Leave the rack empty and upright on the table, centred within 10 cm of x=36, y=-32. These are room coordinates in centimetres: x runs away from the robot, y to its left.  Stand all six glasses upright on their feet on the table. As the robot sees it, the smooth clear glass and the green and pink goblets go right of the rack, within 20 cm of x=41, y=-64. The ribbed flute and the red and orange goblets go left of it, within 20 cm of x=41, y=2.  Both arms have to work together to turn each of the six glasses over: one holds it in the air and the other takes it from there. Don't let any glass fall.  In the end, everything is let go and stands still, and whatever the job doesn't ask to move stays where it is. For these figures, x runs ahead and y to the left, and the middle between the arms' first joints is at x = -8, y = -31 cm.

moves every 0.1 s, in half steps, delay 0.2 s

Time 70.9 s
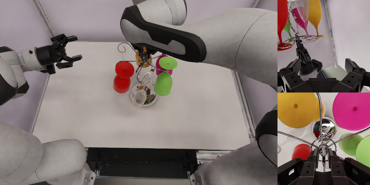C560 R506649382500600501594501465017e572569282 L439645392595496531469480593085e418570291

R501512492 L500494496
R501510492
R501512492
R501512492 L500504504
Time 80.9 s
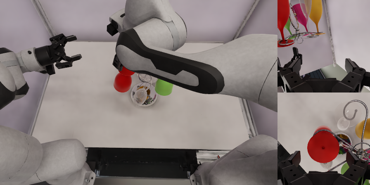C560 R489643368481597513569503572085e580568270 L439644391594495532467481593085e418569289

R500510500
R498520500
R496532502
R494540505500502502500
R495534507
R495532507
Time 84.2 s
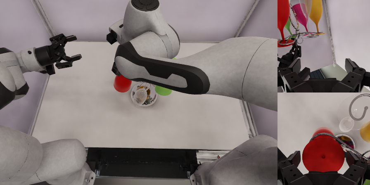C560 R487654370480597514569504572085e577568273 L439644391594495532467481593085e418569289

hold
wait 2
R500500500500500500460
R500500500500500500460
R500500500500500500460
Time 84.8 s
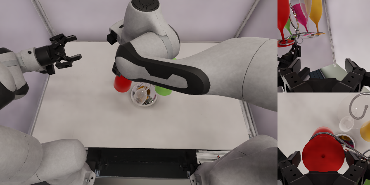C560 R487654369480597514570504572084e577568273 L439644391594495532467481593085e418569289

R500500500500500500460
R500500500500500500460
R500500500500500500460
hold
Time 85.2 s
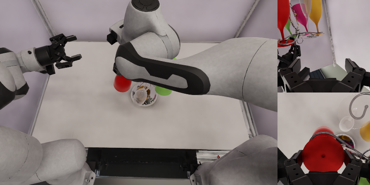C560 R487654369480597514570504572072e577568273 L439644391594495532467481593085e418569289

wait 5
R500494500500498500490
R500486498
R500474498496494502490
R500460498496492502490
R498456500494486503490
R496456502496482502490
R492466503496474502490
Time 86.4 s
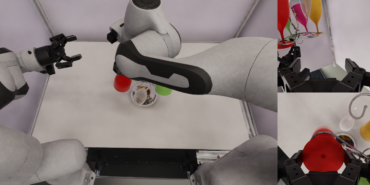C560 R488652369480597513569505572072e578568272 L439644391594495532467481593085e418569289

R490476503498470504490
R490484503498466504490
R490486503498464502490
R490486505498464502490
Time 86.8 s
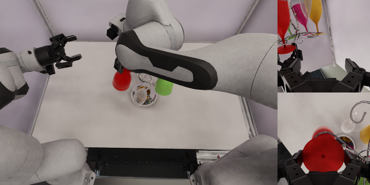C560 R488647368478597510561506579072e578568272 L439644391594495532467481593085e418569289

R486486505498464502490
R485488507498464504490
R483490510498464504490
R479494512498464504490
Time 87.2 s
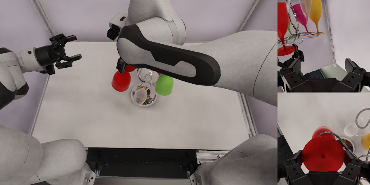C560 R488646368476597506548507587072e579568272 L439644391594495532467481593085e418569289

R477498512498464502490
R473502515498464502490
R469504517498464502490
R469506517498468504490
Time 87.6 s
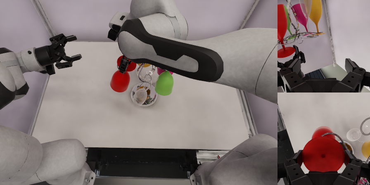C560 R488645367473596503534506594072e579568273 L439644391594495532467481593085e418569289

R470506519498472502490
R474506518498478502490
R478504518498482502490
R479502516498486502490
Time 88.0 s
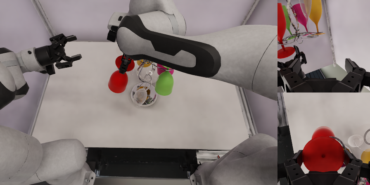C560 R486645367472596500521506598072e579568275 L439644391594495532467481593085e418569289

R481502516498490500490
R483502516496492500490
R483502516496492500490
R485502515498494500490
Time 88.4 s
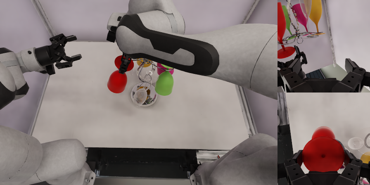C560 R485645368472596499517506598072e578568276 L439644391595495532467481593085e418569289

R487504513
R493502507
hold
R502498498
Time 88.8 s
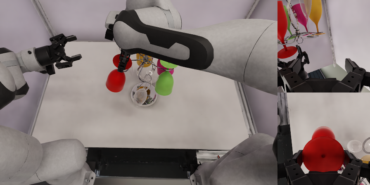C560 R483646370472596498515507599072e576568279 L439644391595495532467481593085e418569289

R506496495
R506496495
R506496495
R506496495
R506498495
R506498495
R506498495
R506498495
R506498495
R506500495
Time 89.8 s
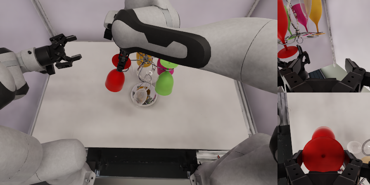C560 R482646370472596497514507599072e576568280 L439644391595495532467481593085e418569289

R504504496
R504504498
R502504500
hold
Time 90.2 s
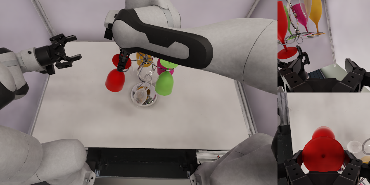C560 R483645370472596497514507599072e576568279 L439644391595495532467481593085e418569289

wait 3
R497500506
R495500511
R493500515
R494500521
R492500525
R493500529
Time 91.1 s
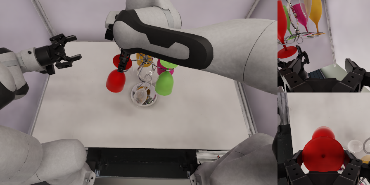C560 R483646369472596497514507599072e576568279 L439644391595495532467481593085e418569289

R493500529
R491502531
R491502529
R490504527
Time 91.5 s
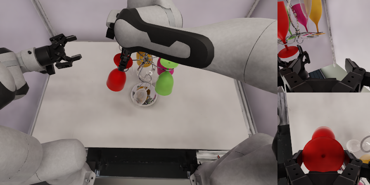C560 R484645370471596498515507599072e576568279 L439644391595495532467481593085e418569289

R490504527
R490504527
R490504527
R490504527
R490504525
R492506519
R497506510
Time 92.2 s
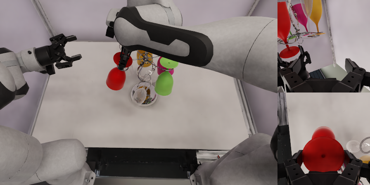C560 R484645372471596498515506599072e576568280 L439644391595495532467481593085e418569289

R498504500
R499498492
R499494490
R501494488
